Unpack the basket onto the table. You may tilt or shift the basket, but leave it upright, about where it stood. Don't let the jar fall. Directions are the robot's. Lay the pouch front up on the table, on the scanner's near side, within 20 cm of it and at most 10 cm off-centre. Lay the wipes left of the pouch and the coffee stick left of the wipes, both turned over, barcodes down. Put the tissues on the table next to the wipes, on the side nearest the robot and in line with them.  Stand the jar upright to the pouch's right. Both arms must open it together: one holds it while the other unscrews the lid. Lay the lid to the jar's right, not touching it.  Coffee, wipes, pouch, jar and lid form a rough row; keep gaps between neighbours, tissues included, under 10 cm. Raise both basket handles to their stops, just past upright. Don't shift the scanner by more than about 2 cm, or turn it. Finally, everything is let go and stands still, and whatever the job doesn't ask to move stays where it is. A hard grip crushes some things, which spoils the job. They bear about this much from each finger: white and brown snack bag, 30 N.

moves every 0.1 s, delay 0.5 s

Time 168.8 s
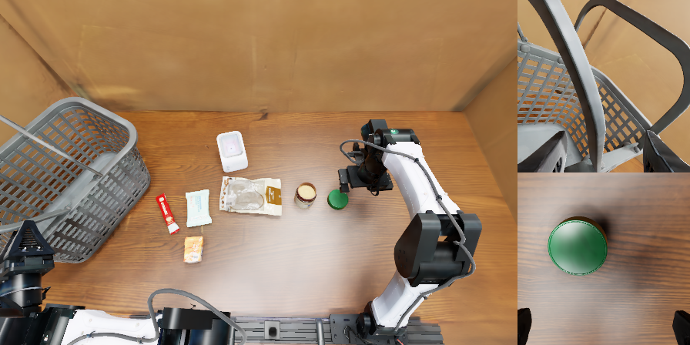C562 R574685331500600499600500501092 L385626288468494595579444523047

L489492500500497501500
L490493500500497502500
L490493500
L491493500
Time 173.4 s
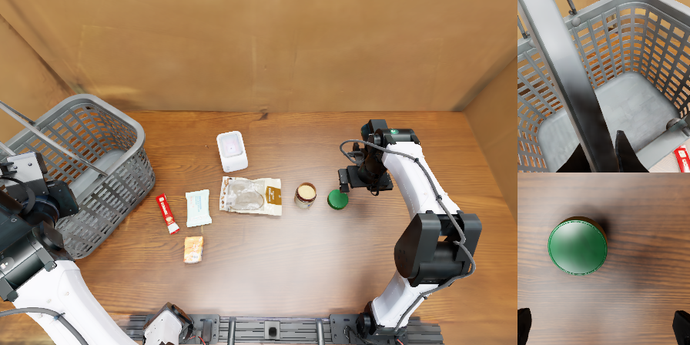C562 R574685331500600499600500501092 L391624310457550575590518539012

L500495500
L500497500
L501498500
hold
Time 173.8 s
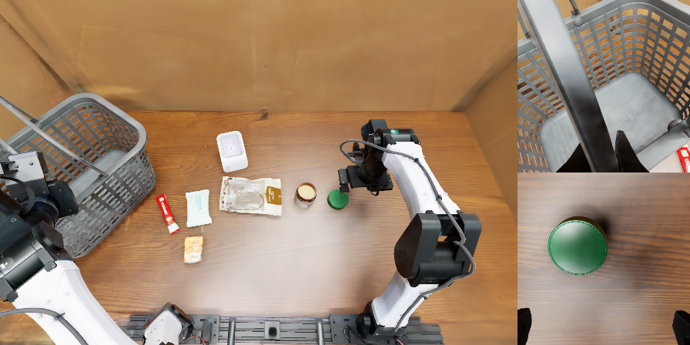C562 R574685331500600499600500501092 L391623311457549576590520538012

hold
hold
hold
hold
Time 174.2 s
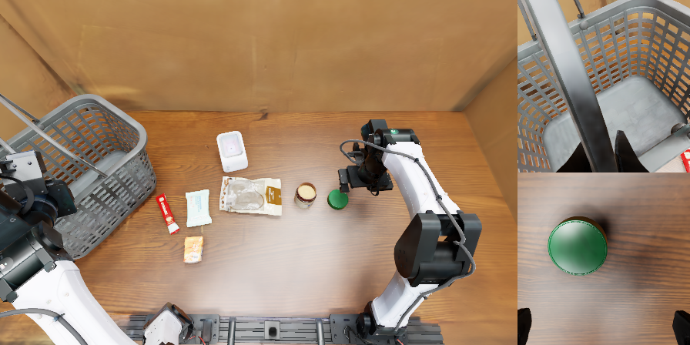C562 R574685331500600499600500501092 L391622310456549575590521539012

hold
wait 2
L499500500502496500516
L498500499503492501516
L495508497503485499510
